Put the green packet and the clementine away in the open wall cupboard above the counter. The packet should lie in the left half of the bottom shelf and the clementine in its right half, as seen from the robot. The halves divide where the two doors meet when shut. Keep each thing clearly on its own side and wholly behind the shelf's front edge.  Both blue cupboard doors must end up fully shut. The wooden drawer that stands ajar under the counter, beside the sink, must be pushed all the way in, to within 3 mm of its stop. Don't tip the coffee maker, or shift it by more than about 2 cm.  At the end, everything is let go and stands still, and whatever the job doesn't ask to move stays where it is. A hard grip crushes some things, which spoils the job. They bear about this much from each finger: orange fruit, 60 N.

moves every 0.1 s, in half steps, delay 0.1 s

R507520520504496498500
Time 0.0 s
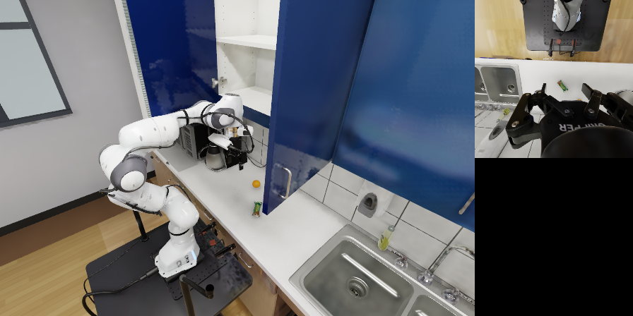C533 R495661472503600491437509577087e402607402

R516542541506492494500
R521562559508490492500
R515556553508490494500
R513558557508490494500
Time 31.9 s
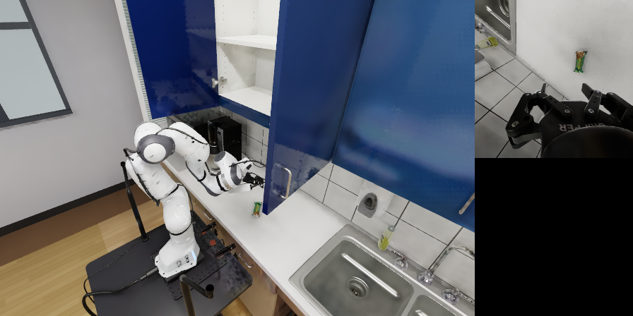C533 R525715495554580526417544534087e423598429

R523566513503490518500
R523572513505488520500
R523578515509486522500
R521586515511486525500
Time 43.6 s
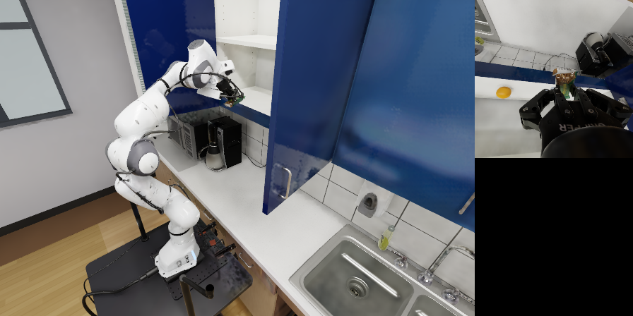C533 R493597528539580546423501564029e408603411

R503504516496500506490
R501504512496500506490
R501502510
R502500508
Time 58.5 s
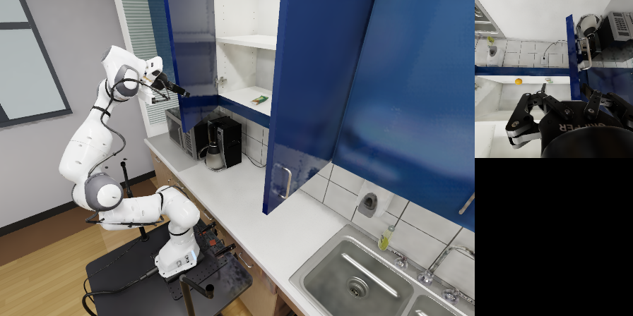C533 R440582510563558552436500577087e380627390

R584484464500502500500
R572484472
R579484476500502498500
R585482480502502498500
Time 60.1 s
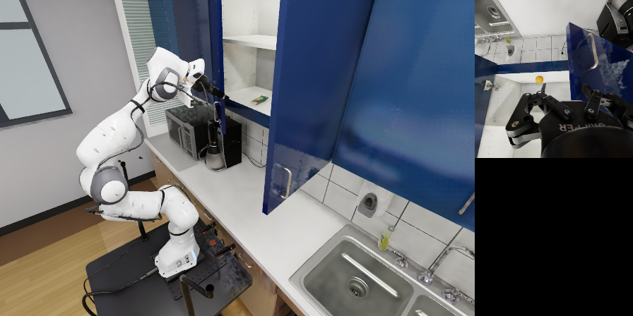C533 R487583503571557541450500587087e385619397

R603474527500504500500
R591472525
R595470531500504500500
R598468535500506500500
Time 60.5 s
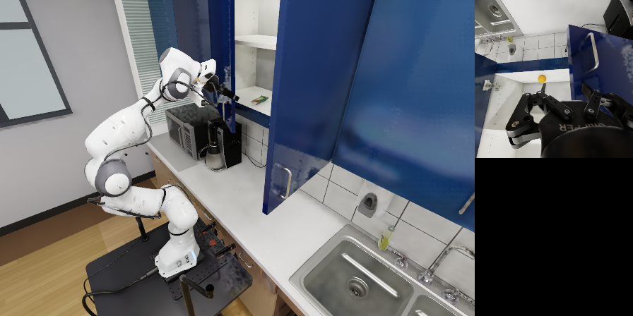C533 R498584505572557538453500588087e389614402

R604468537500508500500
R590468535500506500500
R594468539502506500500
R592468541502506500500
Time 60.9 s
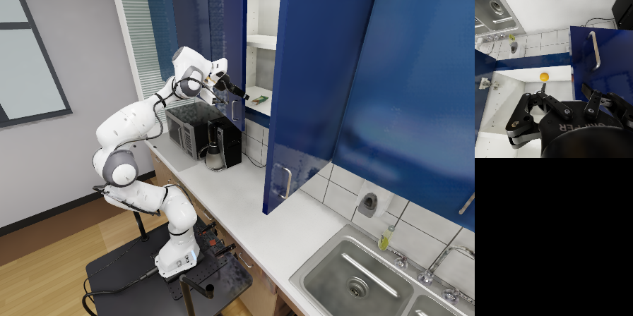C533 R510584509574558535456501590087e394609409

R590468543504508500500
R572470536504506500500
R564470535504504500500
R556470533
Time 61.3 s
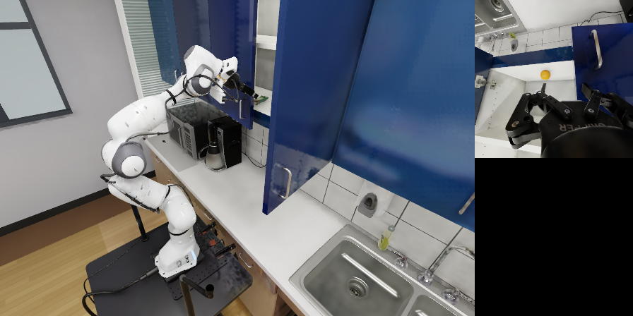C533 R520584512575558533459502591087e399605414

R550470533
R543472528
R539472526
R535474524
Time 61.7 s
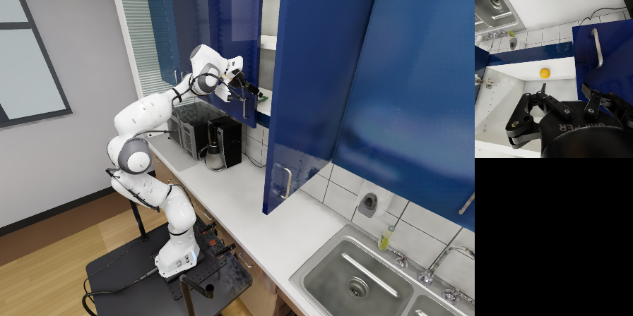C533 R524584515574558533459502591087e403603417

R531474522
R531474522
R531474522
R533474522
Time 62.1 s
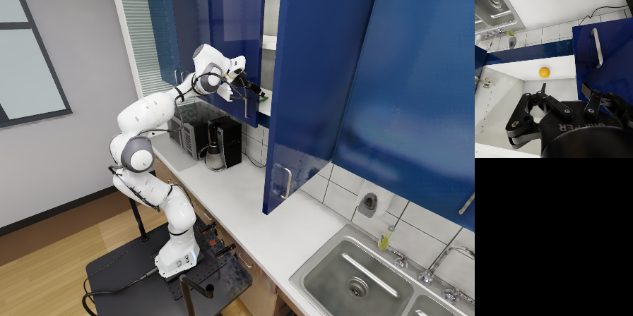C533 R526584516574558533459502591087e405603418

R533474524
R529474522
R525476519
R521476515
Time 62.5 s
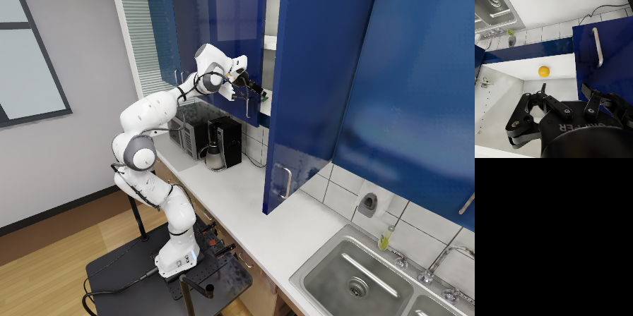C533 R528583517574558533459502591087e406602419

R519476513
R517476513
R517476513
R515480513
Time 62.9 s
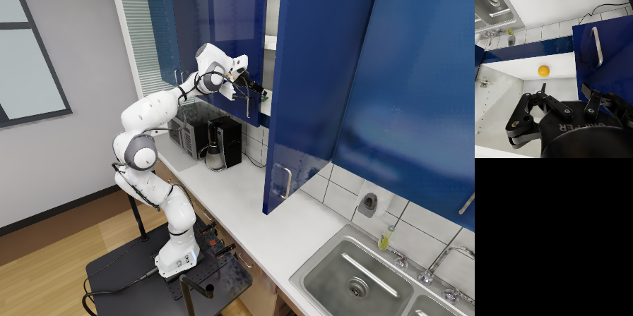C533 R529583518575558533459501591087e407602419

R512486509
R508492506
R504494504
R504498504
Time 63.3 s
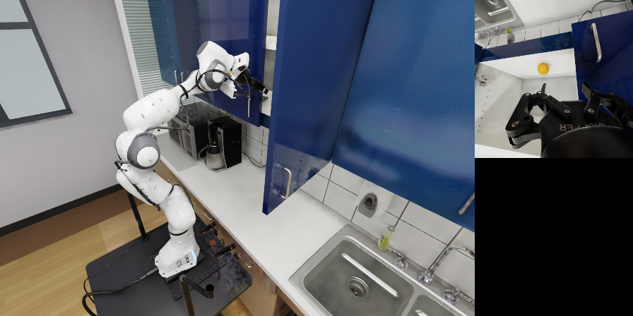C533 R530581519575557533459500591087e408601420

R504498502
R504498502
R504498502
R504498502
R504500502
R504500502
R504500502
R504500502
R504500502
R479500487
R453500472
R428500458
R426504456
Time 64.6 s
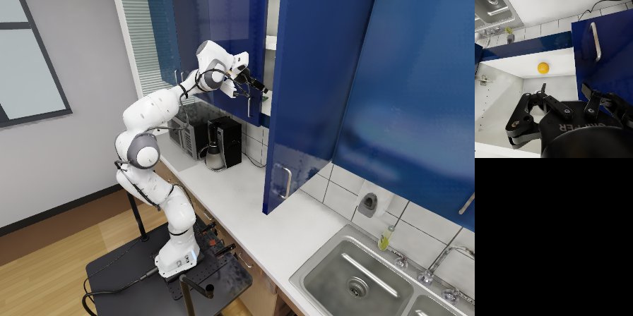C533 R528579518575556534459500591087e407602420

R428514430
R435524410
R442530393498500504500
R449534405498498506500
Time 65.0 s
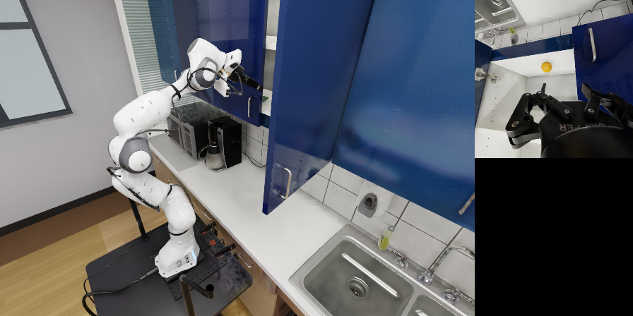C533 R523576510577555532462500593087e401604416

R451536403498496506500
R453538401496492506500
R456538394496492506500
R457538408498490506500
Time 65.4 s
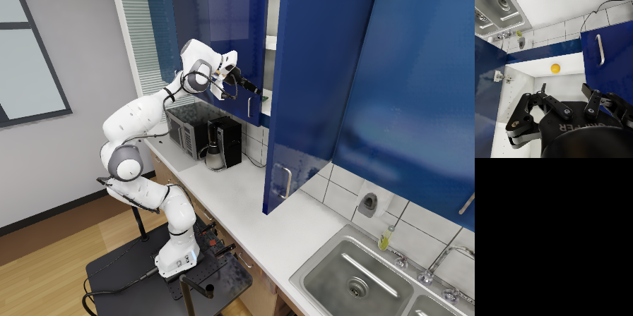C533 R520575498578555529465500594087e396607411

R455538408498490506500
R455540408498488508500
R455540400498488508500
R458540416498488508500
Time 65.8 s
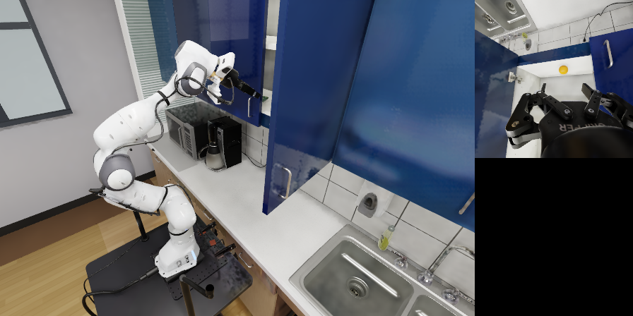C533 R518575483579555528467501594087e391612405

R456540416498488506500
R456542416498486506500
R457542406498486506500
R460542420500486506500
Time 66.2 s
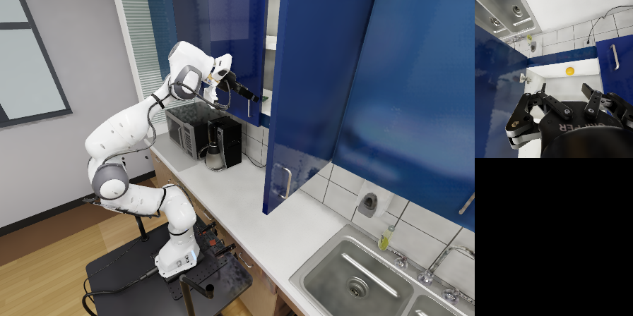C533 R515575471579555527467501595087e387616401

R460542420500486506500
R460544418500486506500
R461544410498486506500
R464542424498486506500
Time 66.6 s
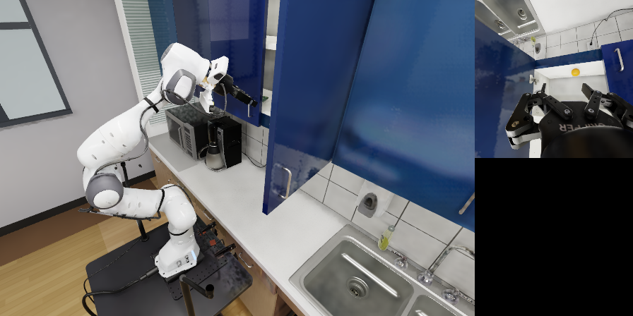C533 R513575458579555527468500595087e384620397

R466542424498486506500
R466542420498486506500
R467542412498486506500
R470542426498486504500
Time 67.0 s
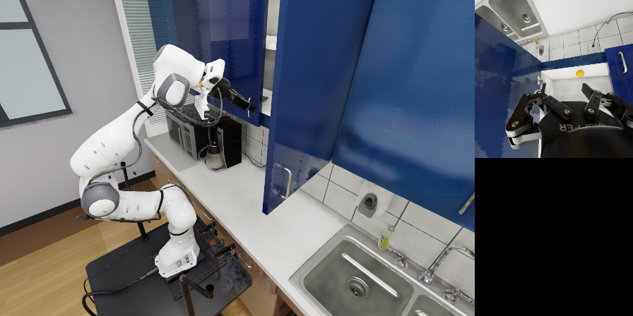C533 R510575446579556527468499595087e381624393

R470540422498488504500
R470538420496488504500
R471540412496488504500
R474536427496486504500
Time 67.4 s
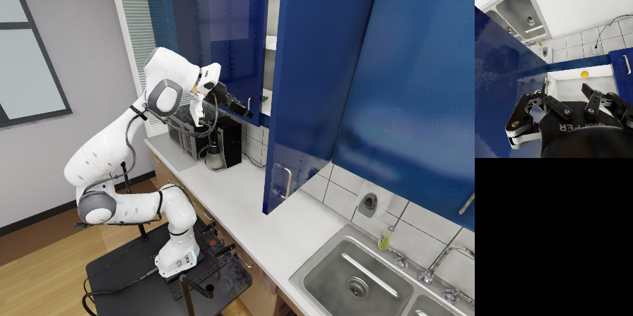C533 R508576435579555526469499595087e379628391

R474534425496486504500
R474532421496486504500
R475532413498486504500
R478532429498486504500
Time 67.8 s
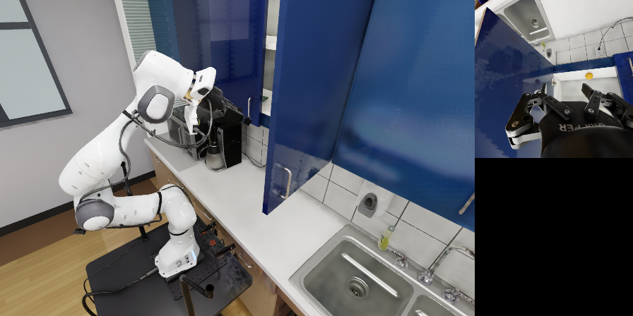C533 R505576421579556525470500595087e377632388

R478532427498486504500
R478532425496486504500
R476532417496486504500
R480532431498486504500
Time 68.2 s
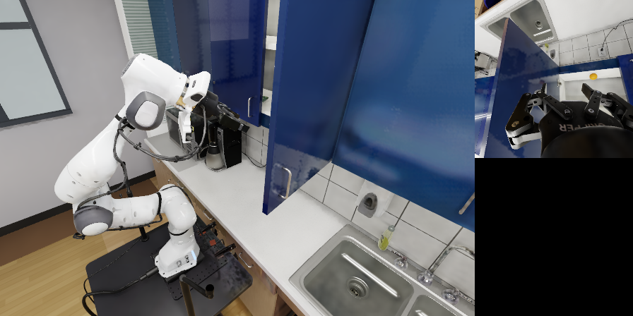C533 R503576408579556524471500596087e377634386

R482532429498484504500
R482532425498484504500
R482532417496484504500
R485532433498484504500
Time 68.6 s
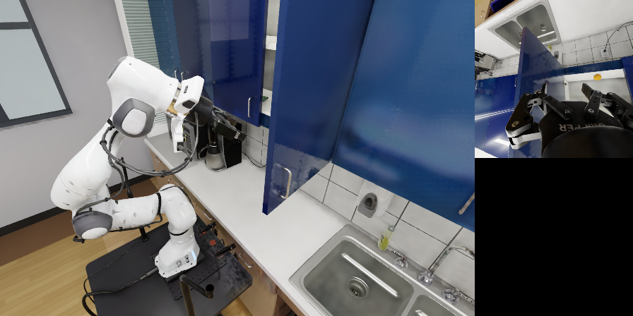C533 R500576395579556524472500596087e377636385

R495530434498484502500
R506530430498482502500
R512532423498482504500
R513532439498482504500
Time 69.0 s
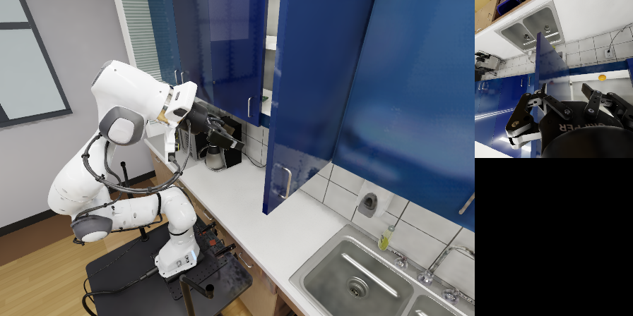C533 R499576385580556523473500596087e377636383

R533530444498482504500
R549528446498482504500
R563528441496482504500
R556526455496482504500
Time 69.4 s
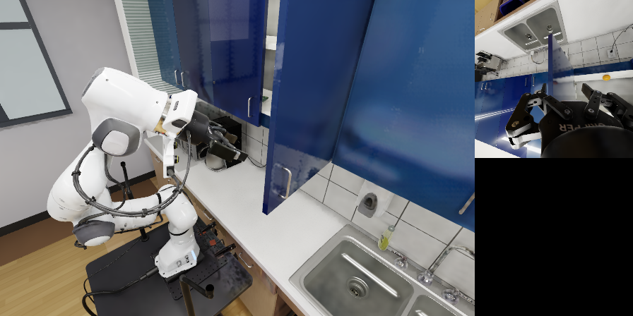C533 R502577374580555523472499596087e381636380

R572524472496482504500
R587522485498484504500
R589522491498484504500
R593522519496486502500
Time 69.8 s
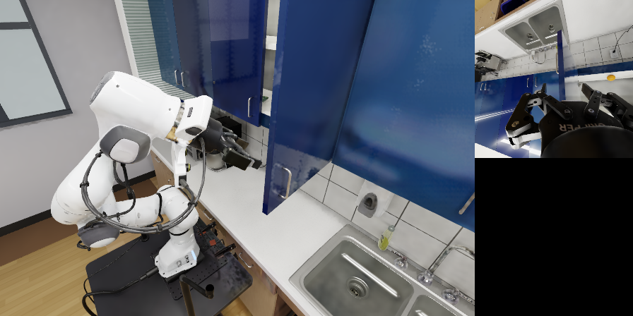C533 R511577367579556524471499596087e387633377

R592522545496486502500
R570522548496486502500
R553526567498486502500
R538530582500486502500
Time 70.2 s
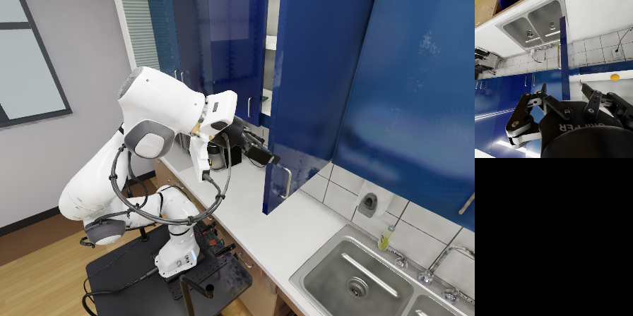C533 R521576371579557524470501595087e392629376

R526532579502486502500
R497532588504484502500
R471532591506484502500
R451532596506482500500
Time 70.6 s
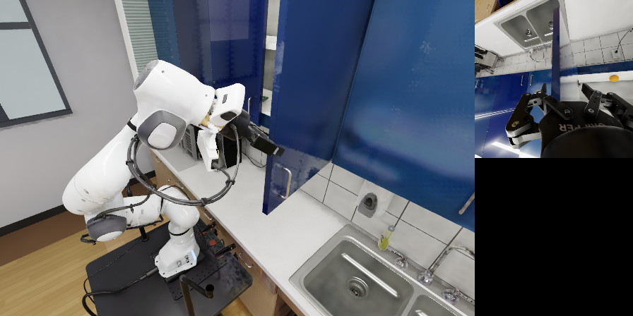C533 R522575380578558524469503595087e392628378

R448538581506482500500
R439540591506480502500
R437542597508478502500
R432544605508476504500
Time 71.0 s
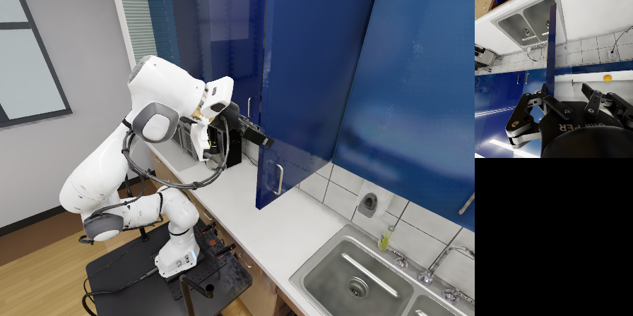C533 R516574389579557525467504594087e388630379

R441546593508476504500
R441546597506476506500
R441548599506476506500
R436548605506476506500
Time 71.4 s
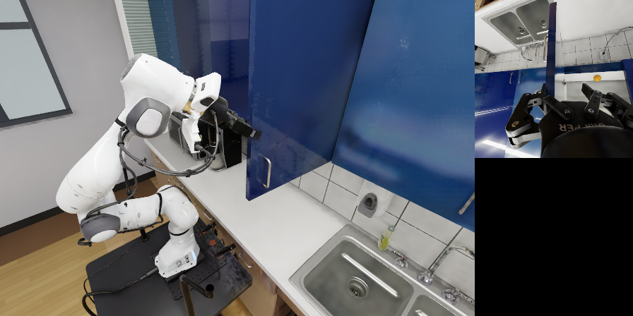C533 R508574400578556529463503593087e384633379

R445546591506478506500
R445546593506478506500
R447546595506478506500
R445546603506478506500
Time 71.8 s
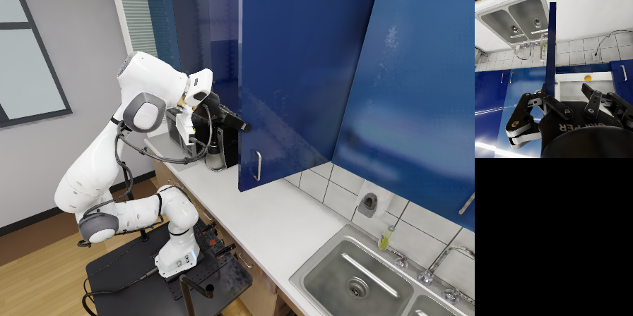C533 R503574410576556532459503591087e382634380

R449546589504478506500
R451546594504478506500
R453546598504478506500
R453546604506478506500
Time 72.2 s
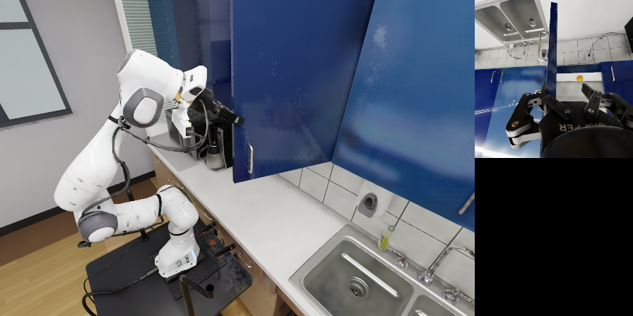C533 R498575421575556535455503589087e381635381

R459544590506480506500
R463542594506478504500
R465540598506478504500
R466536606506476504500
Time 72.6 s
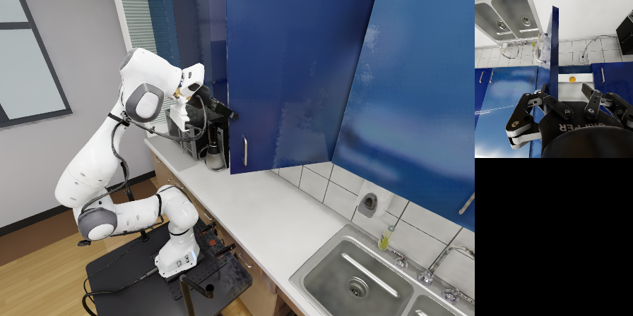C533 R493576434573557538451503587087e380635382

R471536595506478504500
R475534599506478504500
R481532603506478504500
R482532613506476506500
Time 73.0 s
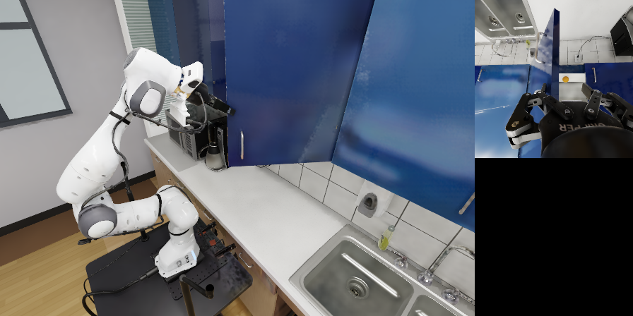C533 R491576445571557541448504585087e379634383

R485530599506478506500
R489530602506478506500
R493530602506478506500
R494528610506476506500
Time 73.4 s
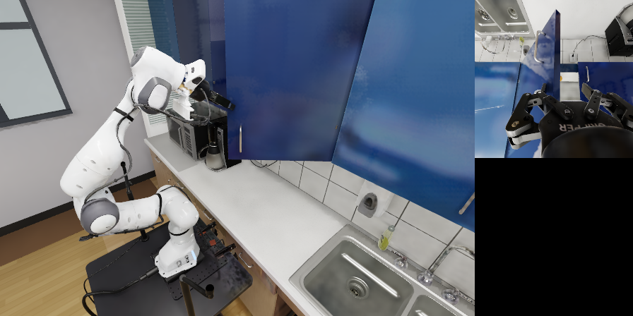C533 R490577458569557544444504583087e381631384

R493528594506478506500
R497528596506478506500
R501528598506478506500
R503528604506478506500
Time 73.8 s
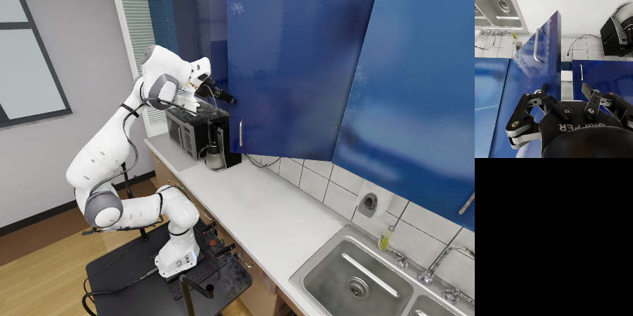C533 R492577472567556549439504579087e385627385

R501528590506480506500
R505528592504480508500
R509526593504480508500
R513524599504480508500
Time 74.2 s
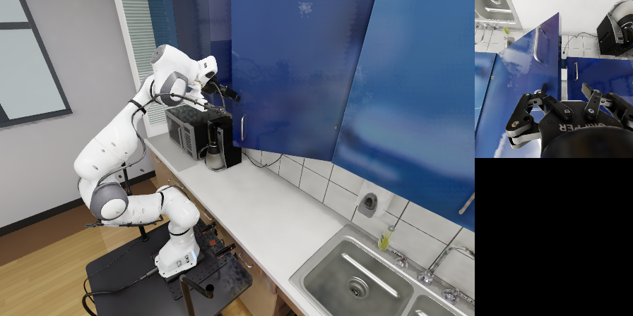C533 R495578484564556552435504576087e389622388

R508520583506480508500
R514516585506480508500
R518512585506480506500
R523510591504480506500
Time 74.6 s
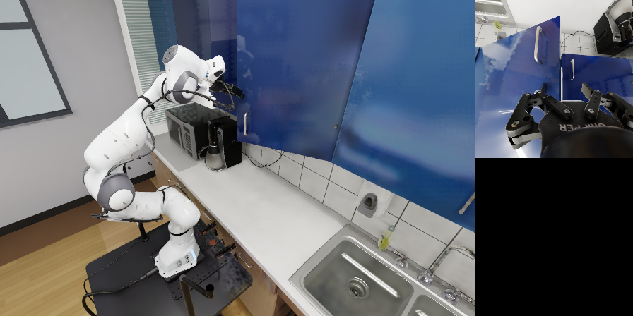C533 R500579496562556555432503573087e394616391

R518512577504482506500
R522512579502480506500
R526510581502480506500
R530508586502478506500
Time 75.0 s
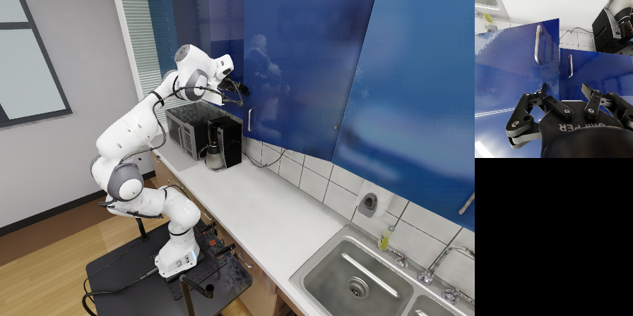C533 R506579507559557557429503571087e401610396

R524506571502478506500
R528506572502478504500
R530504570502478504500
R529504566502480504500
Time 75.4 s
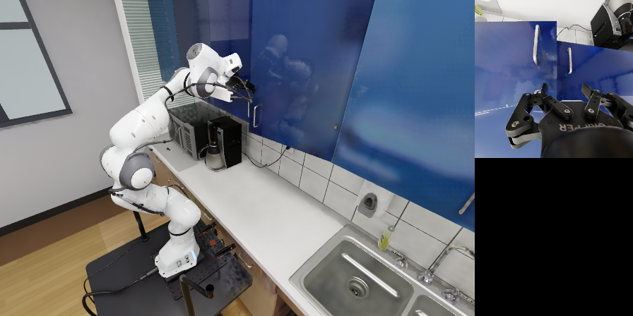C533 R512580518557557559427502568087e407606402

R515504549502482504500
R512504541502484504500
R508502534502484502500
R506502530502486502500
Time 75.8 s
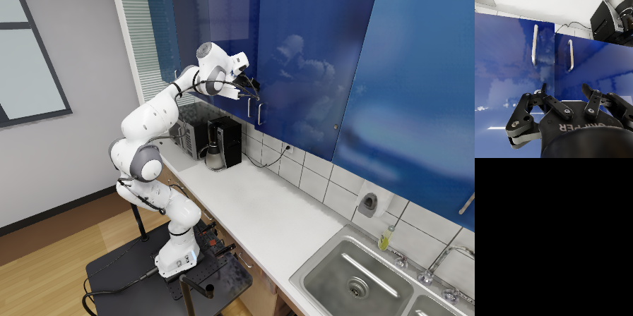C533 R517580525555558561425502566087e413603407

R501502522502486502500
R499504520502486502500
R497504518502486502500
R493504512502486502500
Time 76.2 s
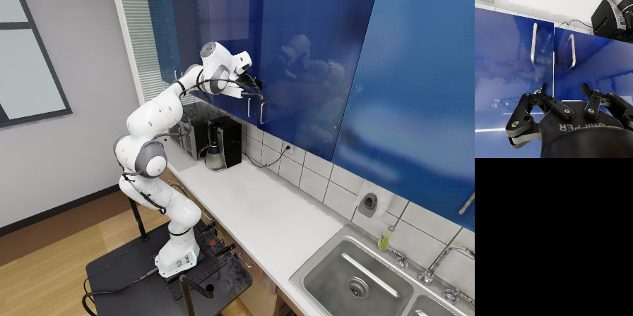C533 R520580529555557561425502566087e415601410

R493504512502488504500
R493504512504488504500
R495504512504488504500
R497504512502488502500
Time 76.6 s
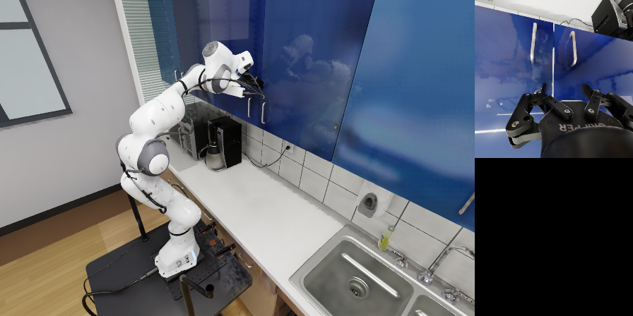C533 R521580530555557561425502566087e416601411

R493504510502488502500
R494504508502488502500
R494504508502488502500
R494504508502488502500
R494504508502488502500
R494504508502488502500
R494504508502488502500
R494504508502488502500
R494504508502488502500
R494504508502488502500
R494504508502488502500
R494504508502488502500
R494504508502488502500
R479516483502488502500
R466526460502488502500
R453538435502488502500
R449540433502488502500
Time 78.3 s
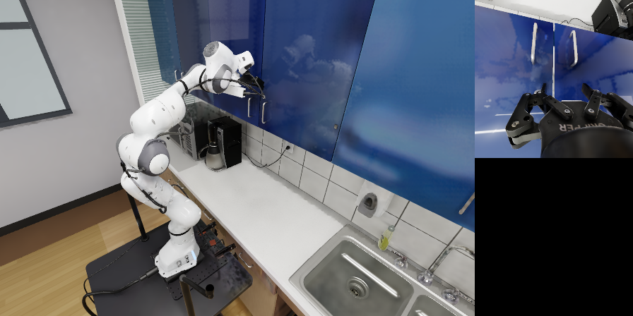C533 R521580529555557561425502566087e415601410

R444550419502488504500
R443560411500488504500
R441570403500488506500
R446566419498486506500
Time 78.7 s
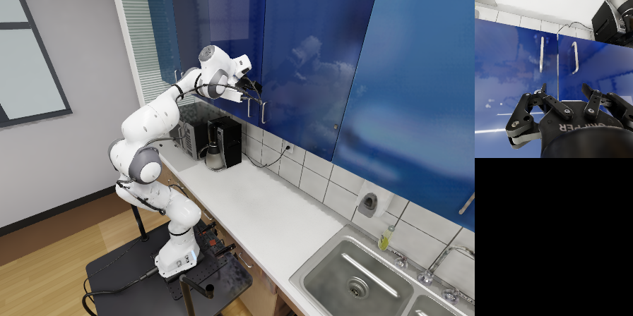C533 R518583519555557561425502567087e411604403

R460574420495488510500
R476582419491488514500
R490590415489490515500
R490578429491488514500
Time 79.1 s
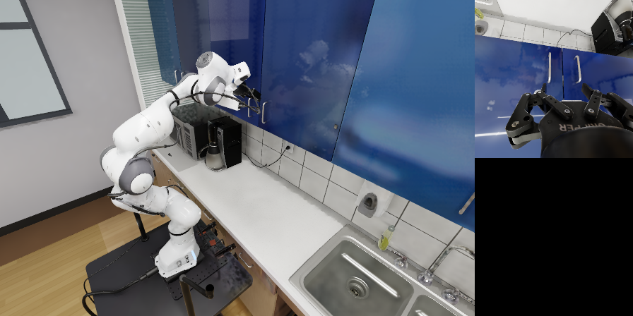C533 R518590508553561558426501567087e407608397

R497576434491490514500
R505578434489490515500
R516584431487490517500
R511574440487490515500
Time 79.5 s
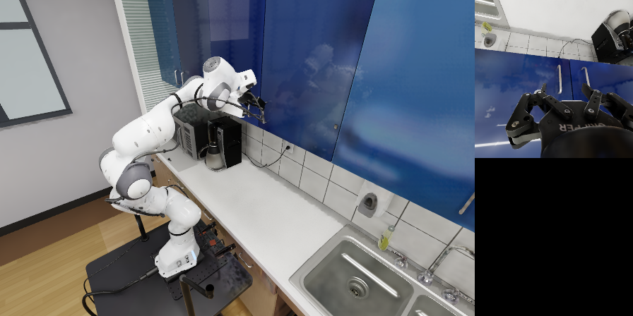C533 R522598499550567555426500568087e407608395

R515574443487490515460
R519578443485492515460
R527582437483492517460
R521570445487492515460
